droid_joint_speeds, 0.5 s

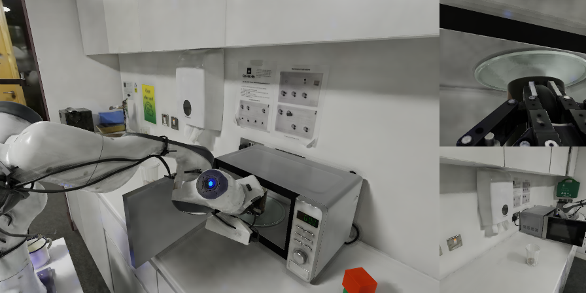R joints 87 -44 -114 -111 13 157 -74, 648 -338 109, 71 28 -65, -35 94 1, 18. Camera 107 -793 577, 63 71 -32, 75 -66 2

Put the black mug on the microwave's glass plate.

[0.08, -0.09, -0.06, 0.03, -0.04, 0.06, 0.01, 1.00]
